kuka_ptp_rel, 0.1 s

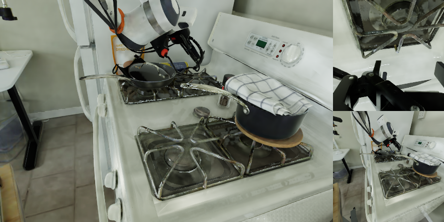R joints 8 29 4 -96 -44 162 72, 800 169 129, 66 -6 -75, 31 93 20, 79. Camera 229 -367 366, 54 65 -54, 79 -61 5

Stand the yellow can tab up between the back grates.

PTP_REL {A1 -1.07, A2 1.86, A3 2.69, A4 2.81, A5 3.34, A6 -2.31, A7 -2.84}
GRIP(77.7)
